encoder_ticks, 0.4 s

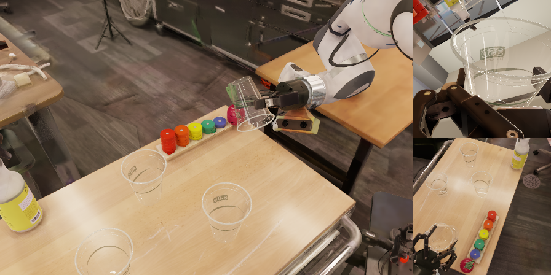R joints -20 47 -30 -109 99 60 -117, 558 -183 145, 58 80 15, -72 42 54, 76. Camera 378 400 620, 31 -65 -69, -90 -43 0
1820,2584,1706,803,3177,2729,720,76

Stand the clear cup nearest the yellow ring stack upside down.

1781,2677,1731,840,3246,2680,312,77
